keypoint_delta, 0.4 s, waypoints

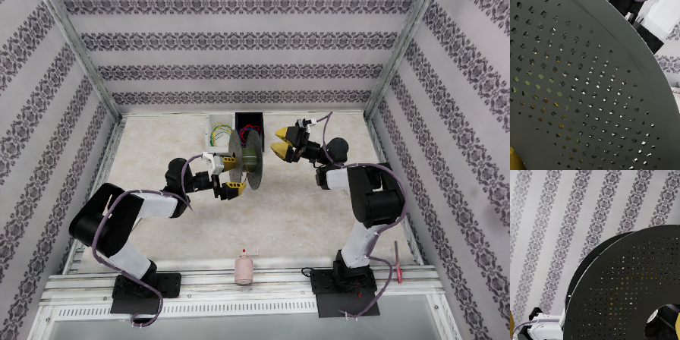R 75 654 562, -96 -15 24, -8 95 29, 92. L -38 711 470, 98 0 22, 22 -5 -97, 76. Camera 916, 1 82 57, 100 -1 0

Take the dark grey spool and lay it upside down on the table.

R584503507468598542577586551 L528479492474594556479593471
